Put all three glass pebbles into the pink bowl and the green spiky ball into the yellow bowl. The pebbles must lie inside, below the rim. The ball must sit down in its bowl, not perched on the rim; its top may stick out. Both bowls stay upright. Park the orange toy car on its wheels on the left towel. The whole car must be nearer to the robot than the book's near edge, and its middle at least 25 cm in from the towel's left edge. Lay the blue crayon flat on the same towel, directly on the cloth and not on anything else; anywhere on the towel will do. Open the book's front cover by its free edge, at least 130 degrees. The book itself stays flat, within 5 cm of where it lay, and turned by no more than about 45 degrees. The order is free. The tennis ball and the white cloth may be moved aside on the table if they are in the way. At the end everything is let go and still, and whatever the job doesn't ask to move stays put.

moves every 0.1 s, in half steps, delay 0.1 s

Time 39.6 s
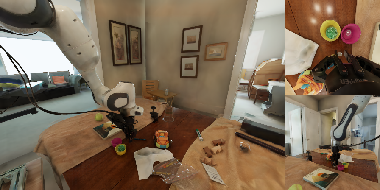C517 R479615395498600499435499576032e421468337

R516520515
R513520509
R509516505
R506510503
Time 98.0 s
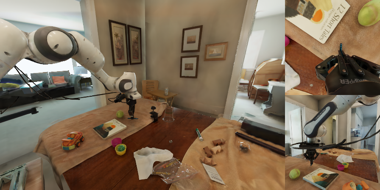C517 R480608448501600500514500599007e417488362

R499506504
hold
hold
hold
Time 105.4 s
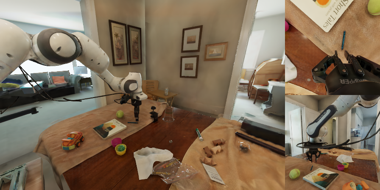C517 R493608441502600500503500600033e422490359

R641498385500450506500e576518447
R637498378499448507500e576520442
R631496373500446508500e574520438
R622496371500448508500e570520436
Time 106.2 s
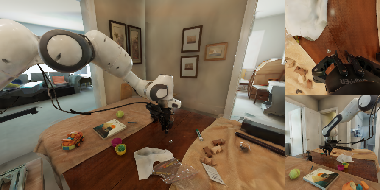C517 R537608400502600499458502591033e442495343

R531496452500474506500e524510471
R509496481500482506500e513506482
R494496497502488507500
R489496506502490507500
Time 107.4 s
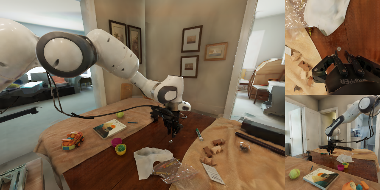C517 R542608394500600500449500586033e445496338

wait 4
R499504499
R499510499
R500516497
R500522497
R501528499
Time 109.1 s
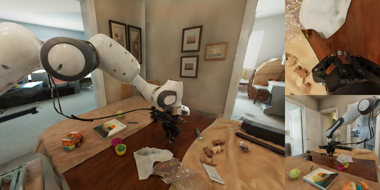C517 R539614393497600499449500586033e446499339

R517526508
R519520506
R520514508
R520510508
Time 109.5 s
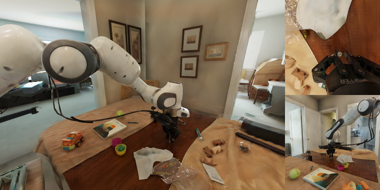C517 R539616393497600499449500586033e447500339

R520508508
R517510508
R514514505
R510514504
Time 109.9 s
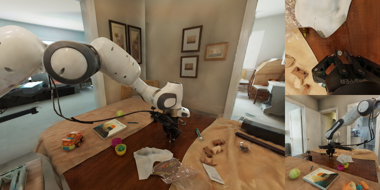C517 R541617394499600500449500586033e447501339

R507512501
R506508500
R504506498
R503504500
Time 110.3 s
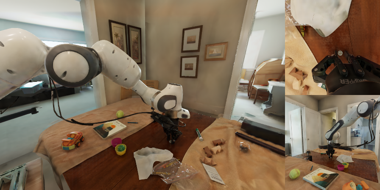C517 R541618394499600500449500586033e447502339

R501506499
R501508499
R501510499
R501512499
R501514499
R500500500
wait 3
R500498500
hold
R499498499500500500467
R499498499500500500467
R499498499500500500470
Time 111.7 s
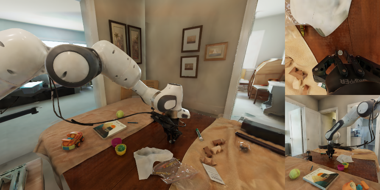C517 R542618394500600500449500586025e448502339

R497498500500500500480
R497498500499500501484
R497498500499500501484
R497498500499500501484
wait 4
R497458497
R497418497
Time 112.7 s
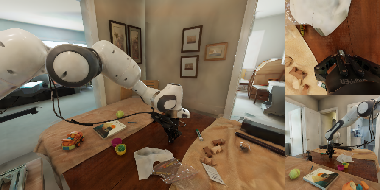C517 R542618394500600500448500586016e447501339

R497422497
R496438496
R491466495
R490490493
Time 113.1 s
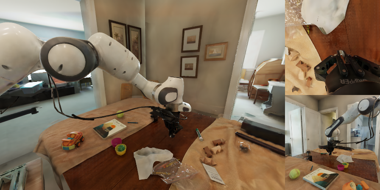C517 R543608395500600500448500586016e446498339

R490500493
R490500493
R491498495
R493496496
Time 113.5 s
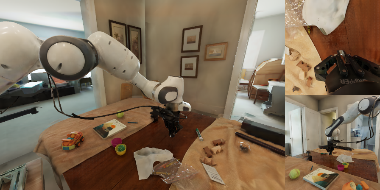C517 R542609394500600500448500586016e446498339

R494494497
R496492499
R497494500
R499496499
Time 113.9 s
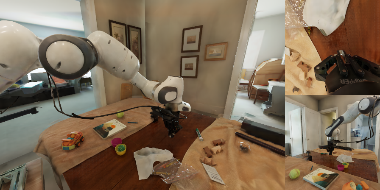C517 R541608394499600500448500586016e446497338

hold
hold
hold
hold
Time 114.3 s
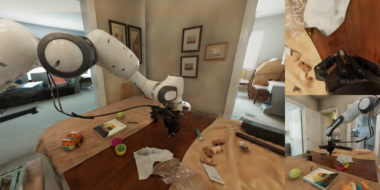C517 R541608394499600499448500586016e445496338

hold
R497500503e499496499
R485498508e493486499
R464496516503498500490e483470501
R437490524503496500490e472450501
R412486530504494498490e457430499
R385482530504492498490e445412495
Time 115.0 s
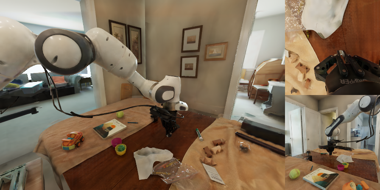C517 R536608395498600499447500585016e443493339

R359478525504490498490e433400490
R338476516504490498490e423390480
R322476504504488498490e413386474
R310476491503486497490e407386466
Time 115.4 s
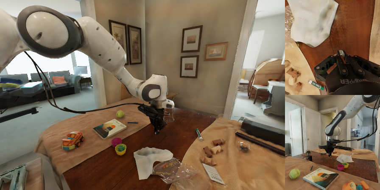C517 R514606400498600500443499582016e433480339

R307478477503486497490e402392459
R306478465501486496490e399398453
R316480455501486496490e400408449
R330482449503486494490e404418447
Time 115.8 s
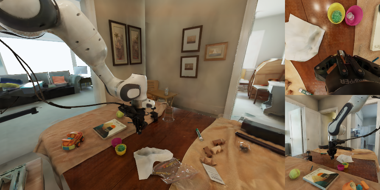C517 R490605398497600499438499578016e423468335

R349484448503488494490e414430448
R374484451503490494490e424444452
R405484461504490493490e440458459
R440484477504492493490e456470468
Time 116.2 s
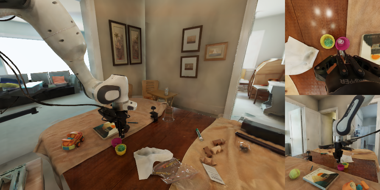C517 R465605389496600498433499575016e411459329

R471486493504496493490e474482478
R493486505504498493490
R506488514504498493490
R511490518503498494490
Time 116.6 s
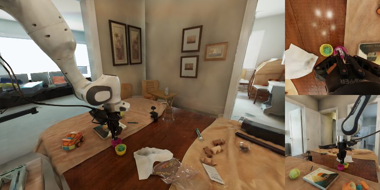C517 R460604385497600498433500574016e407456327

R509492519504498496490
R509492519504498496490
R508494518
R508494512
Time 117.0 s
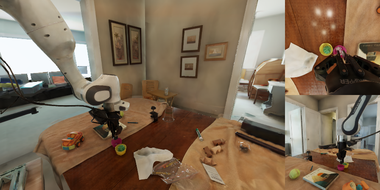C517 R460604387499600499432500574016e406456326

R507496507
R507498504
R507500501
R504502501
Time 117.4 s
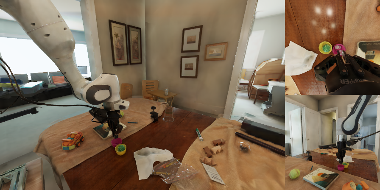C517 R461603388500600500432500573016e406456326

hold
hold
hold
hold
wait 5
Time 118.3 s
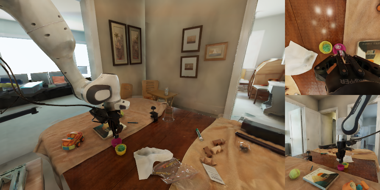C517 R461603388500600500432500574016e406456326

hold
hold
hold
hold
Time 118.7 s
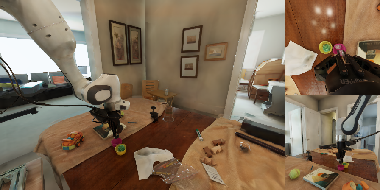C517 R461603388500600500432500574016e407456327

hold
R500526500
R501546501
R501550501
R506544505
R509534505
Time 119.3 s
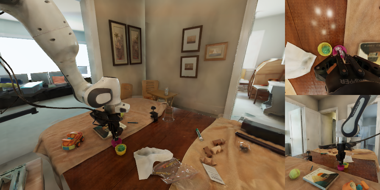C517 R460609388498600499432500573016e409458329

R510520504503500497514
R510510504503502497505
R510504501501502496505
R510500501
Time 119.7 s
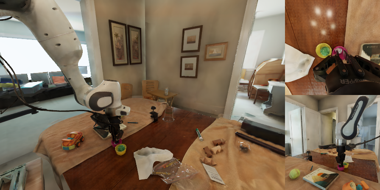C517 R460611388498600499431499573022e411459331

R510500501
R507502501
R506502500
hold
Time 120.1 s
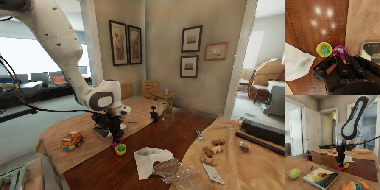C517 R461611388499600499432500573021e412459331

hold
hold
R497500500
R496480499
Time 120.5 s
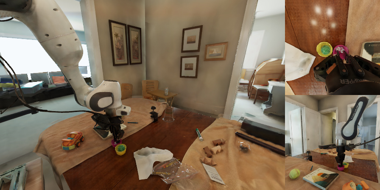C517 R462611388500600499432500573021e411459331

R497460497
R497444494500500500540
R494432492500500500540
R490442488500500503540
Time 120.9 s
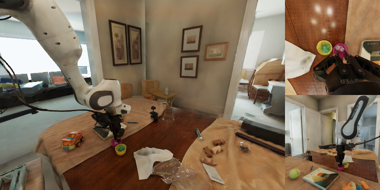C517 R463609389501600500432500573028e410459330

R485458486499500504540
R481474485499500504540
R482484487497500506536
R482488487497500506527
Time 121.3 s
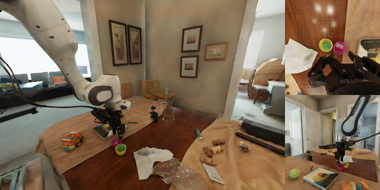C517 R463604389502600500432501573066e408457328

R484486488499500504518
R486486492499500504508
R488488495
R494492497
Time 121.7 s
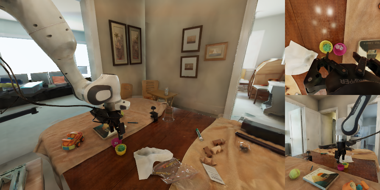C517 R461603388500600499433501574088e407456327

hold
hold
R503504500
R503504500
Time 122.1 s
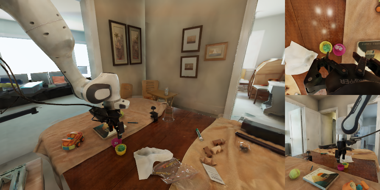C517 R461602387500600499432500573088e406455326

R501504501
R500504503
R500504503
R500504503
R501504501
R501504501
R501504501
R503504503
R503502503
R503502503
R503500503
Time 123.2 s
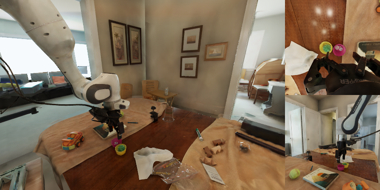C517 R461603387499600499432500573088e406455326

R504500504
R504500504e503502503
R502504504503500506500e507504504
R498506509505500513500e513506507
R493510513505500521500e522512509
R487512520508500529500e530516512
R480512531513500536500e536520514
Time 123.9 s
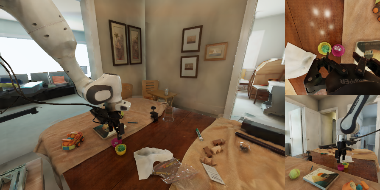C517 R459604389492600502433493574088e408456327

R473510544521498542500e542522514
R467504559527498544500e546526515
R466496575536496544500e549528512
R468486590543496545500e550530511
